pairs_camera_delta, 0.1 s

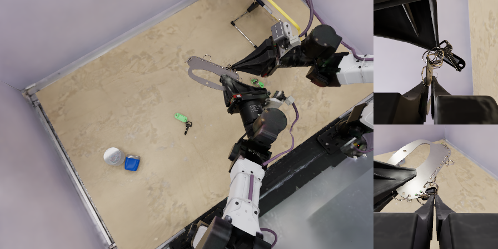R 140 -164 647, -100 7 -3, -7 -97 22, 2. L 109 -125 627, -20 -90 38, -14 41 90, 5. Camera 809, 0 -24 -97

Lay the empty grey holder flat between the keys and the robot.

R: position x=+0 y=+4 z=+2 rotation rx=-1.5 ry=-2.2 rz=-0.5 grip=-2 | L: position x=+13 y=-5 z=-2 rotation rx=+0.5 ry=-0.1 rz=-2.4 grip=-5
